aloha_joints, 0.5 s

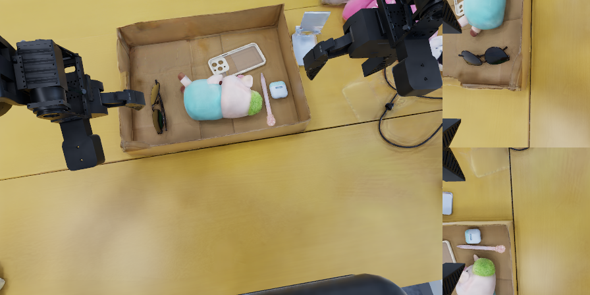R joints -93 -60 87 -85 3 -59 86, 464 -259 211, 12 8 -99, 4 99 9, 108. L joints -80 54 -73 -99 -27 -44 -75, 486 193 171, 34 -13 -93, 3 99 -13, 108. Camera 154 25 769, 33 -6 -94, -17 -99 0
[-1.399, 0.949, -1.272, -1.736, -0.474, -0.777, -1.317, 1.00, -1.617, -1.039, 1.517, -1.489, 0.060, -1.027, 1.497, 1.00]

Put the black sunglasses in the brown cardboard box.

done
